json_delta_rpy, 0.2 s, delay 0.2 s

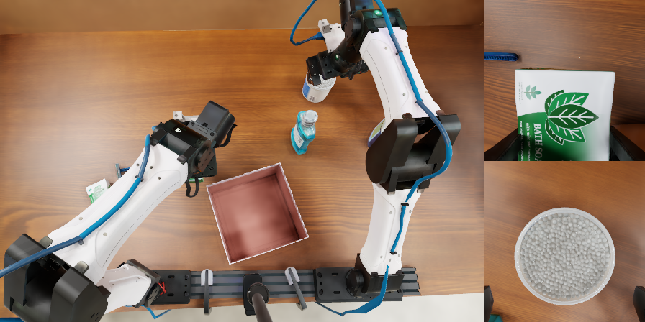R 515 -205 116, 24 7 -97, 29 -96 0, 96. L 267 145 128, 22 21 -95, 14 -97 -18, 51. Camera 64 29 787, 30 -1 -95, -1 -100 0

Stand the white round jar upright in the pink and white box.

{"left": {"position": {"x": -17.2, "y": -18.5, "z": 0.1}, "rotation": {"roll": 0.5, "pitch": 0.0, "yaw": 1.1}, "grip": 0.38}}
